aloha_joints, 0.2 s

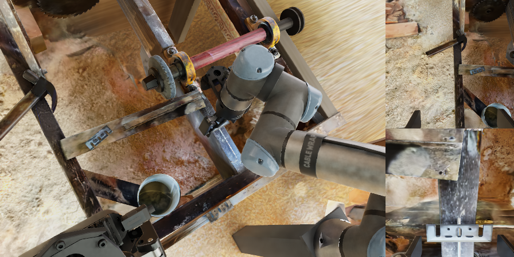R joints -60 -107 -118 -54 95 28, 456 -114 13, -18 0 -98, 1 -100 0, 87. L joints -44 -53 -110 -84 69 41, 376 309 426, 50 2 -86, 0 -100 -2, 88. Camera 371 275 857, 13 -35 -93, -49 -84 25
[-0.772, -0.917, -1.925, -1.475, 1.212, 0.724, 1.00, -1.052, -1.874, -2.052, -0.941, 1.659, 0.497, 1.00]

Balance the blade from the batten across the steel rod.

[-0.834, -0.937, -1.968, -1.399, 1.244, 0.659, 1.00, -1.055, -1.831, -2.034, -1.003, 1.659, 0.494, 1.00]
